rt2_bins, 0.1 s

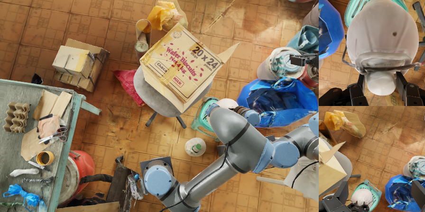R 371 -346 1246, 49 0 -87, -1 -100 0, 87. L 271 -246 642, 28 -5 -96, 11 99 -2, 46. Camera 148 244 2105, 16 -3 -99, -20 -98 0

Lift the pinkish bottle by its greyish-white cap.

0 128 128 128 128 128 128 1 128 128 128 128 128 128 237
